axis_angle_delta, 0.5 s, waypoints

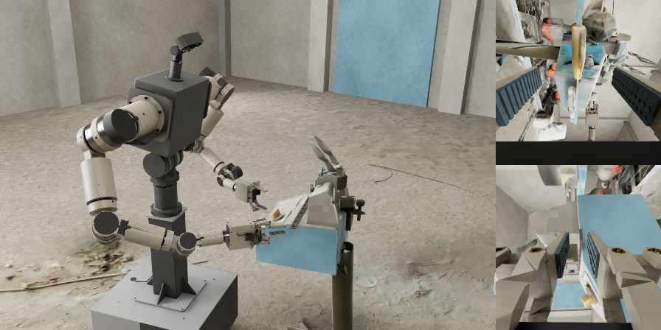R 566 -318 877, 76 65 -4, -3 -2 -100, 20. L 364 129 760, 87 -49 2, 0 5 100, 74. Camera 983 -1730 1634, -33 88 -34, 94 35 0

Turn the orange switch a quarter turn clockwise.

right position: -2.9 2.1 3.8; rotation: -0.09 0.35 -0.93 22.0; gripper: 2.9
left position: 0.0 0.0 0.0; gripper: 7.6
